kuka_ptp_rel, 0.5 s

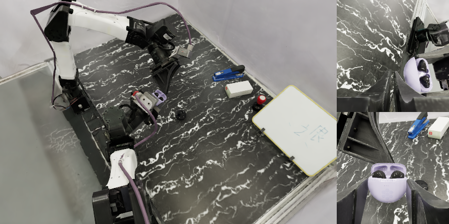R joints 70 67 23 45 54 14, 229 -51 214, 96 28 3, 28 -92 -26, 50. L joints -29 103 79 -23 57 -12, 286 -27 198, -8 -92 -39, -62 -26 74, 3. Camera 13 -445 831, 30 45 -84, 83 -56 0

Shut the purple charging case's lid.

R: PTP_REL {A1 -0.01, A2 -0.03, A3 0.20, A4 0.14, A5 0.27, A6 -0.09}
R: GRIP(7.0)
L: PTP_REL {A1 -1.55, A2 -2.26, A3 -0.28, A4 -0.43, A5 -1.13, A6 -1.77}
L: GRIP(1.9)
